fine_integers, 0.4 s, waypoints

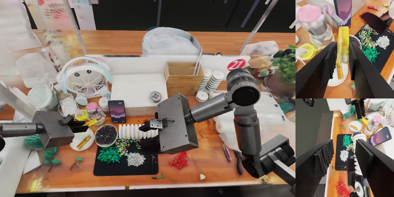R 348 38 296, -1 67 -74, 100 0 -2, 38. L 449 301 147, 36 -54 -76, -76 -65 10, 20. Camera 186 50 749, 56 -5 -83, -3 -100 3
34845,3819,29575,-17935,-17784,-6747,3824,44865,30105,14719,24208,-10600,8214,1974

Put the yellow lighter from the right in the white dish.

34862,3870,29514,-17787,-17817,-6763,3840,44216,38169,7059,26582,-9409,8635,744
